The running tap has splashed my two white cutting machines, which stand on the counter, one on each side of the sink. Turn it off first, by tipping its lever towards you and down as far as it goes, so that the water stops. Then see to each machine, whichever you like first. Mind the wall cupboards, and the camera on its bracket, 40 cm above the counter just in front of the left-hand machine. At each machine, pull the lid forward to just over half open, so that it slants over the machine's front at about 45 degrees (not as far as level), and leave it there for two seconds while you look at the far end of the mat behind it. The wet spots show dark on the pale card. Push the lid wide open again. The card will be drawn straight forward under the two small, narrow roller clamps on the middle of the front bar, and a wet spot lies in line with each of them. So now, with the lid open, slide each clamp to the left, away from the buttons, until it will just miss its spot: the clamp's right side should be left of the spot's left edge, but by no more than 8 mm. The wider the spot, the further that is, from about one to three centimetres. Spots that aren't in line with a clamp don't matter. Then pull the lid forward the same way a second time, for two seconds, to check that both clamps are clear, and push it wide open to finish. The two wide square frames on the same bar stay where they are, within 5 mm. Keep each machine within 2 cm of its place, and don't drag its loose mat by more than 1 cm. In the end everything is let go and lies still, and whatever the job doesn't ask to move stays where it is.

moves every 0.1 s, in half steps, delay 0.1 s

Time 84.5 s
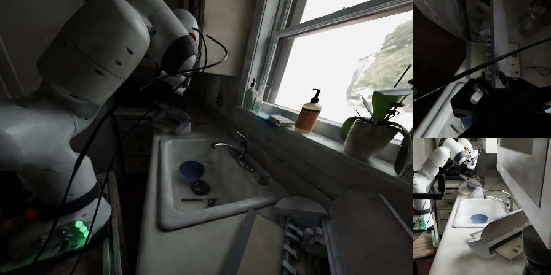C525 R447566490473590535565490576046e469483350

R502500507
R502500507
R502500507
R502500507
R502500507
R502500507
R502500507
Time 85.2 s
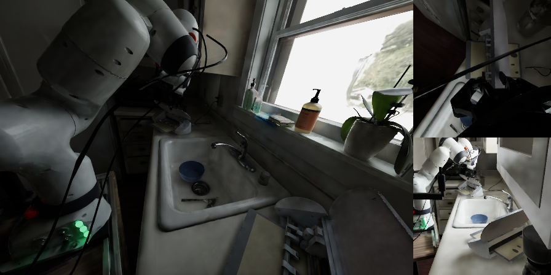C525 R447565490473590535565490576046e469483350

R501500504
R501502504
R499502504
R499502504
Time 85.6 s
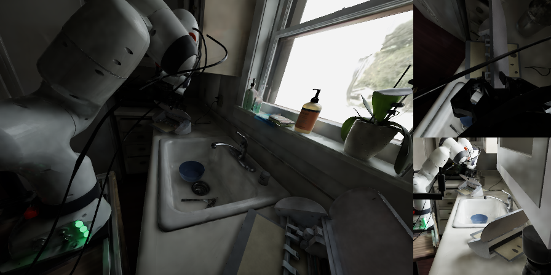C525 R447565490473589535565490575046e469483351

R497502503
hold
hold
hold
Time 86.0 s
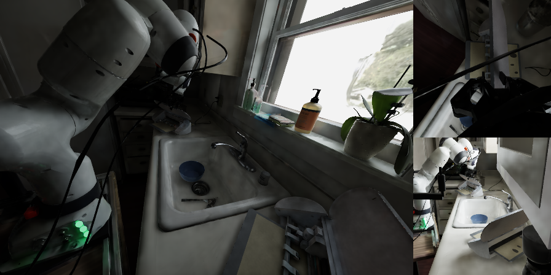C525 R447565491472589535565490576046e469484351

hold
hold
hold
hold
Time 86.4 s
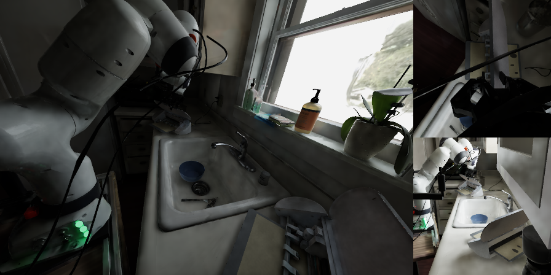C525 R447565491472589536565490575046e469484351

hold
hold
hold
hold
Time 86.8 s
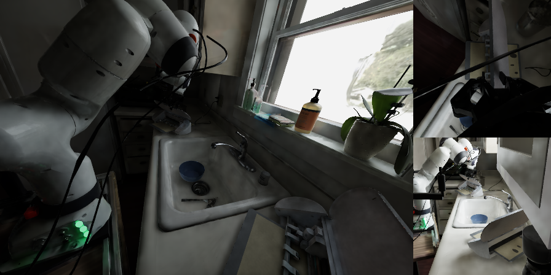C525 R447565491472589536565490575046e469484351

hold
R518500518
R533502537503500497500
R546482555509500492500
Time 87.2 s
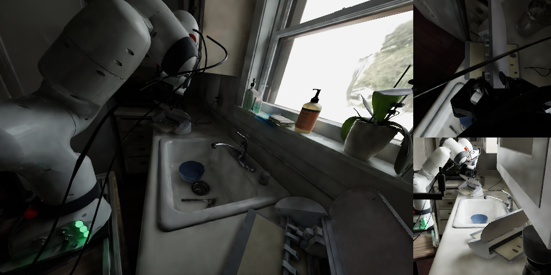C525 R449565492473589536565489575046e469484352

R554464566515500486500
R561454574520500481500
R572450580523500478500
R579460586526500476500
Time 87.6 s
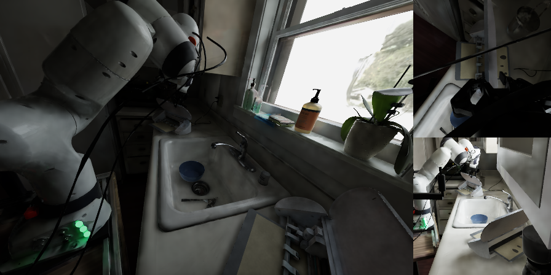C525 R454560500478588542564481574046e468486355

R581470586528500475500
R576486583528500475500
R568500574526500476500
R555510562520500483500
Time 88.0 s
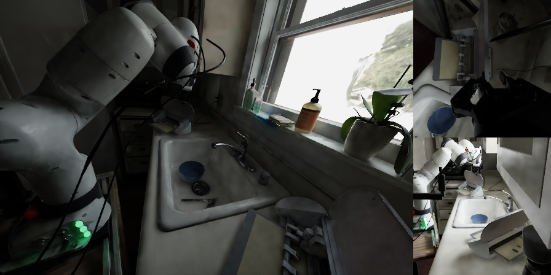C525 R465556512488583554561463570046e467488359

R544514550514500487500
R530510534509500492500
R518506522506500495500
R513502512
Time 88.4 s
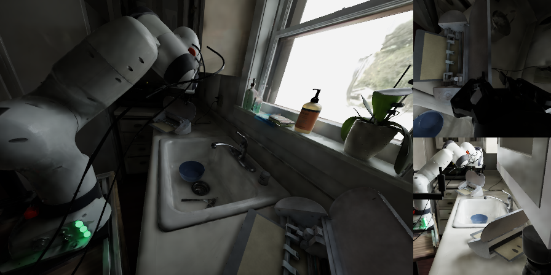C525 R470557518493580559558455568046e467491363

R508500509
R508500507
R507500506
R507500506
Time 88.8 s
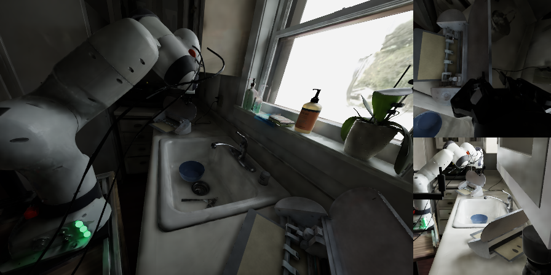C525 R471558519494580560557454568046e468492364

R505498504
R505498504
hold
hold
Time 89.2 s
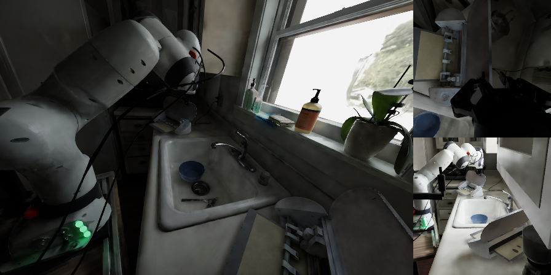C525 R471558519494579560557453567046e468493364

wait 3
R497502497
R497502497
R497502497
R497502497
R495478494
R492452491
R487430480
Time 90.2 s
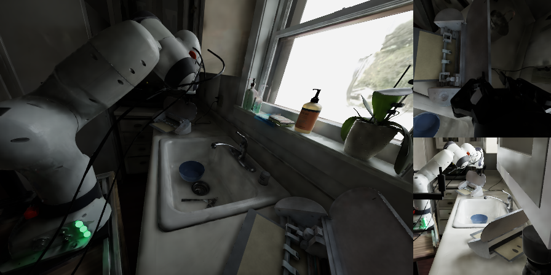C525 R472557520494579561557453567046e468493364

R481414465
R465440421
R450466381
R441514360494492498500
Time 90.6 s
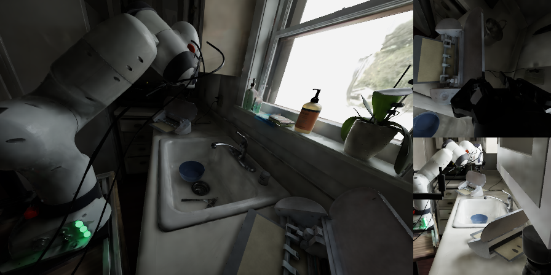C525 R469546518494577563557451565046e467489360

R441550353497484495500
R449580370505464489489
R457596391511446483489
R463602414518434480485
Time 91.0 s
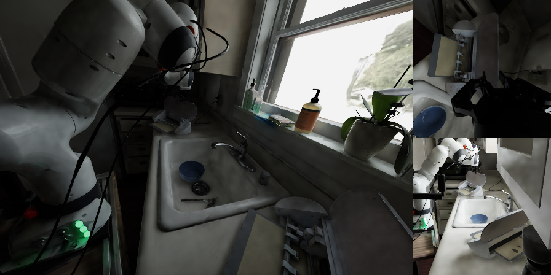C525 R462553501490577563546447571035e470483348

R462600432525426480493
R450594456526424483487
R441586474530424484493
R422578504528436483487
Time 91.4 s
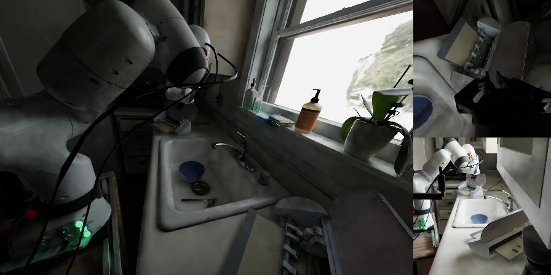C525 R458570493478574563513438577020e479492344

R407574527527448481493
R397572547523460478488
R390572561520464475494
R401564567519470472489
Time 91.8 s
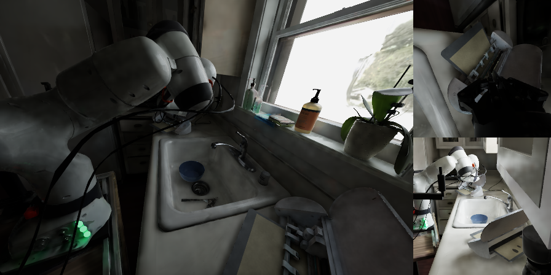C525 R444584496469570565490430570006e483503350

R413556568519472472494
R441546564514480479495
R464540558510488486500
R484532554507494492500
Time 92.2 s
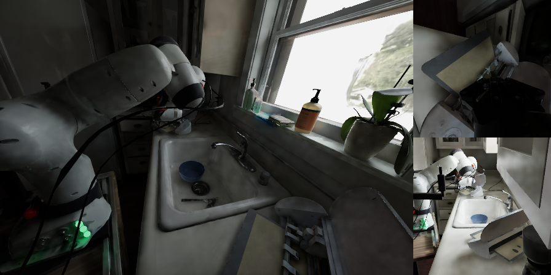C525 R431594505469569565474428564000e477507364

R492530548506498495500
R499518533505498497500
R500506523
R502496513
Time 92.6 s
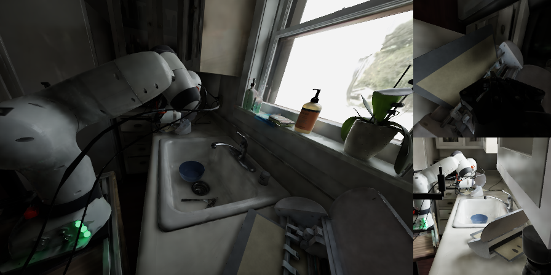C525 R429598509469569565473428564000e474511369

R506492508
R505492506
R503492505
R501492502
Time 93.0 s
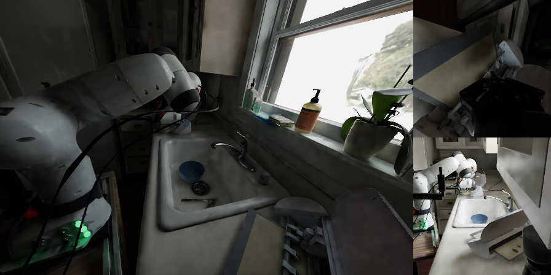C525 R430598510470569566473428563000e474512370

R499494502
hold
hold
hold
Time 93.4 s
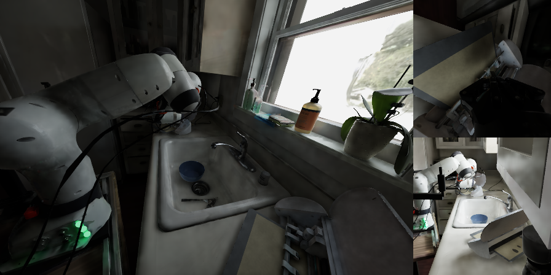C525 R430597511470569566472427562000e474512370

hold
R496506505
R495512511
R493518517
R490524520
R490526520
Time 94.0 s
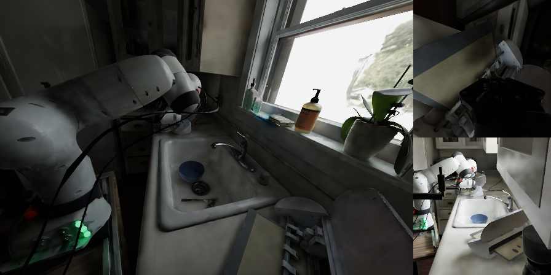C525 R429598511469568566472427562000e474513371

R493528517
R496524513
R496520513
R497516512
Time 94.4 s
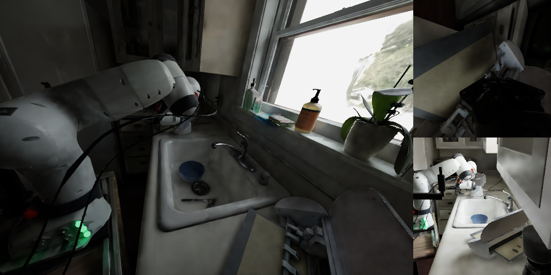C525 R428601514468568566473426562000e473516373

R495516511
R492516512
R490516512
R490516512
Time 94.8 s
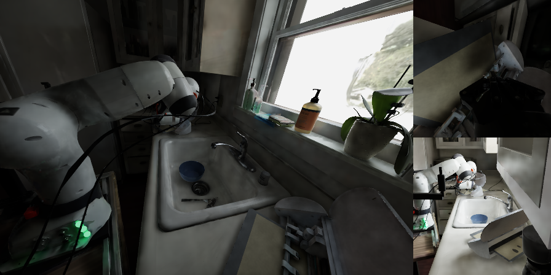C525 R426601515468567567472426561000e472517374

R490516512
R491516510
R492514512
R492512512496504499500
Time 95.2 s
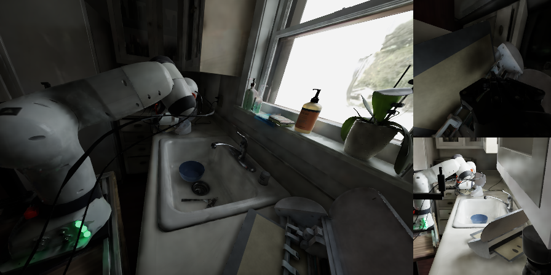C525 R424601517468567567471426561000e471518376

R492512512496506499500
R497510510496506499500
R500508506496506499500
R503508503496504499500
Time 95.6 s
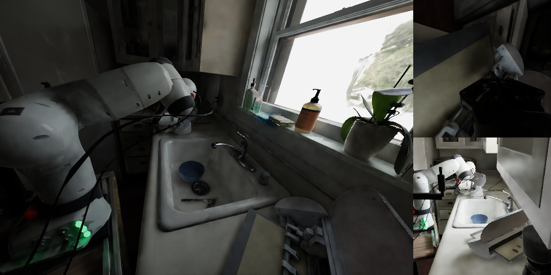C525 R422602518468567567471426561000e470518377

R506508500496504499500
R506508500496504499500
R506508500496504499500
R506508500
R504508499
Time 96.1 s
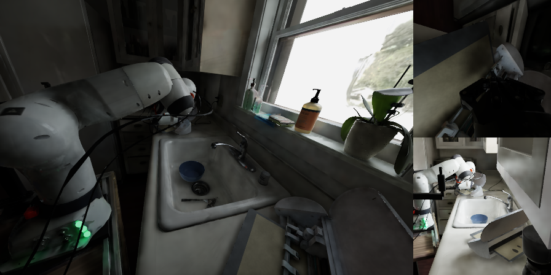C525 R422602519468567567472426561000e469518377

R505508497
R503508497
R504508495
R504506495
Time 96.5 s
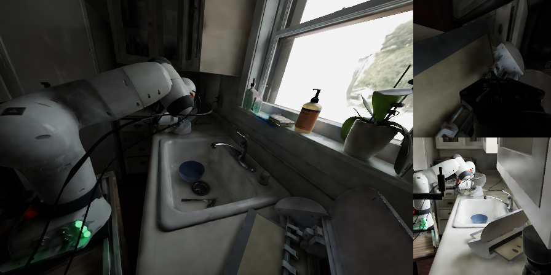C525 R423602519469567567473426561000e469518378

R504506495
R504506495
R504506495
R504506495
R505492491
R505476489
R506460485
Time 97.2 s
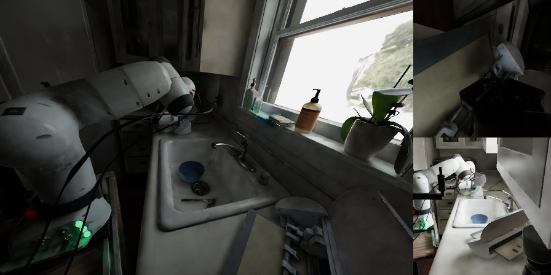C525 R423602519470568567472427562000e469517378

R508444481
R515440469
R521440458
R525452451502498507500
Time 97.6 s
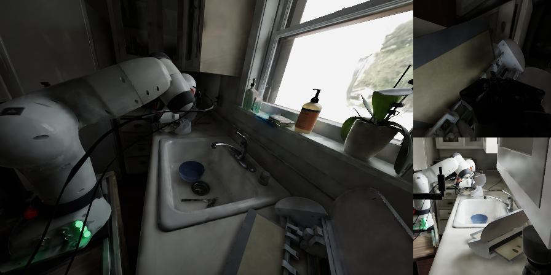C525 R427599517472570566471429564000e470514375

R524460449504498507500
R508474465505496506500
R492480483507494504500
R477484501509494505500
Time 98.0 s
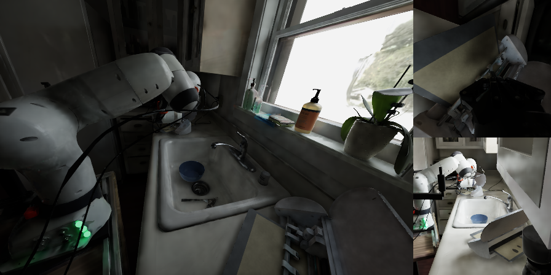C525 R433600511473571565473430566000e473512371

R471486512509494505500
R475482515509494505500
R477478516511494505500
R480474517511496505500
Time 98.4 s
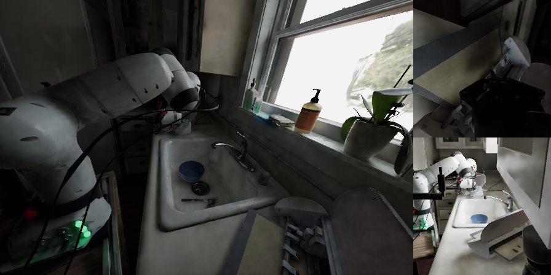C525 R432602510473572564472431566000e473512371

R482474518511496505500
R482472518511496505500
R482474518511496505500
R483474516511496505500
R488480513509496505500
R491486510505498504500
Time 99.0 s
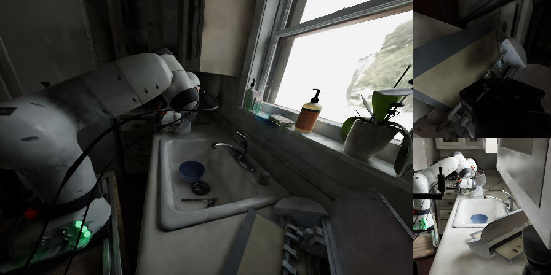C525 R430599512471569566472428563000e473512371

R496492505
R499496502
hold
hold
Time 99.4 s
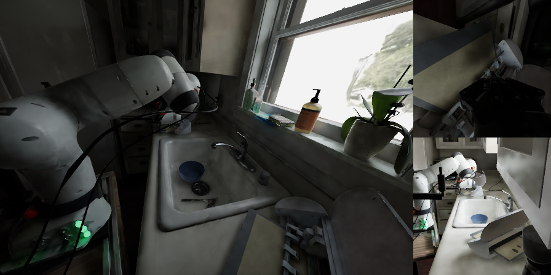C525 R429599513470568567472427562000e473513372

R503500497
R503500497
R501500496
R501500496
R499500496
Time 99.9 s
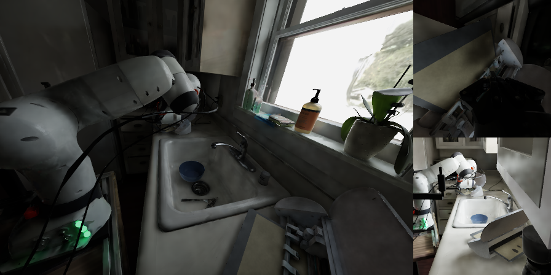C525 R430598513470568567472427562000e473513371

R497500495
R497502495
R497502495
R499502496
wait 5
R498506501
R498512501
R497518503
R496522505
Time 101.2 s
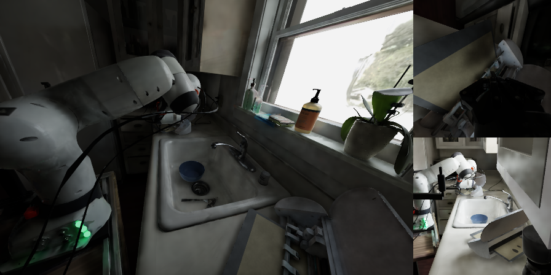C525 R429599512469568566473427562000e474514371

R496526507
R495530509
R497524510
R499518512
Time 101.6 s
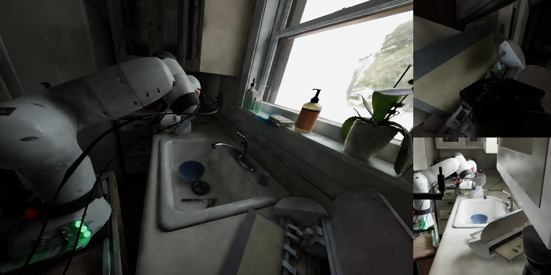C525 R429601512469568566473427563000e474514372

R499518512
R499518512
R499518512
R499518512
R499518510
R502518509
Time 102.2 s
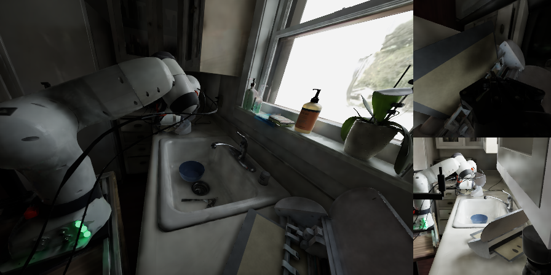C525 R428601513469568567473426562000e473514372

R507518504
R510518501
R513518500
R513518498
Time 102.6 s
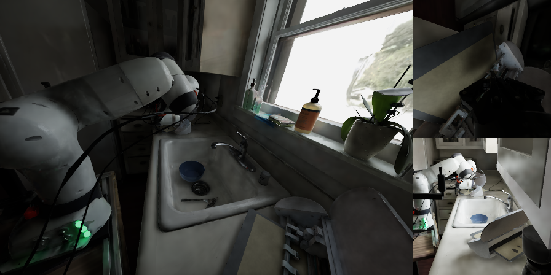C525 R427601513469567567472426561000e472515374

R513518498
R510518501
R505518504
R503518505
R500518508
R500518508
R500518508
R500518508
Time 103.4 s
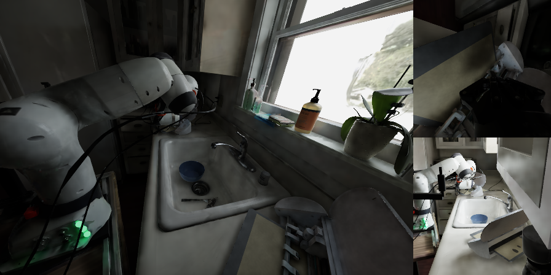C525 R426601515469567567471426561000e471515374

R499518510
R502518507
R505518504
R508518502
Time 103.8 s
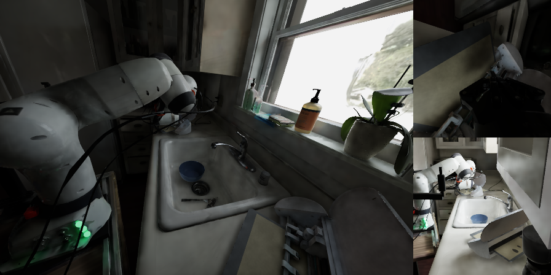C525 R424601516469567567471426561000e470515376

R508518500
R511518499
R511518499
R511518499
R511518499
R511518499
R511518499
R511518499
R511518499
R511518499
R508518502
R505518504
R505518504
R506518502
R508518500
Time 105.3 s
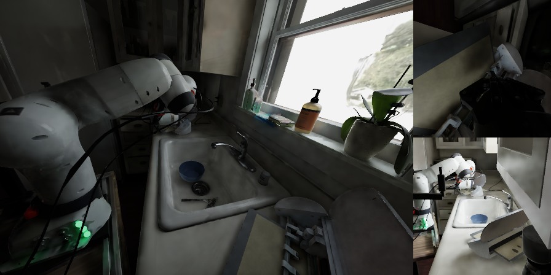C525 R424601516469567567471426560000e470515376

R508518500
R511518499
R511518499
R511518499
R511518499
R511518499
R511518499
R511518499
R511518499
R511518499
R508502500
R506486500
R507468498496504501500
R508452494494504500500
R528450475486508498500
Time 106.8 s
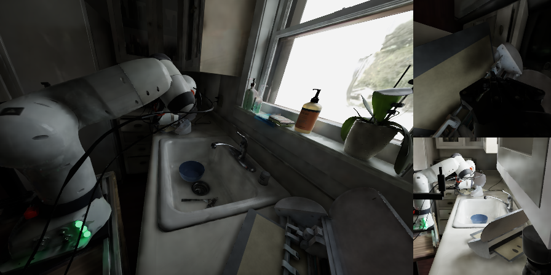C525 R423600517469567567471426561000e470515376

R552454453481510494500
R571462429474512490500
R578468413470512489500
R570476410470510489500
